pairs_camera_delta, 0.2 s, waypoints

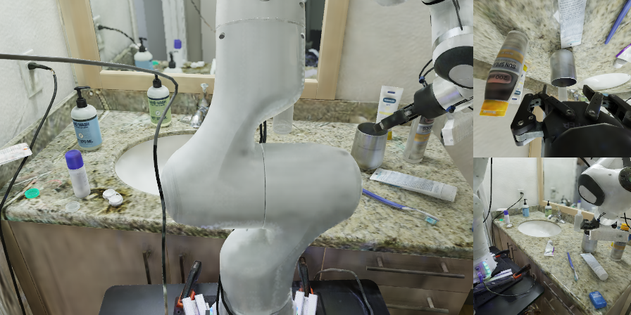R 377 -83 973, -44 32 84, -79 32 -53, 89. Camera 577, 0 -85 -53

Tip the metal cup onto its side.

position x=+0 y=+1 z=+3 rotation rx=+0.6 ry=-0.7 rz=+0.0 grip=-1
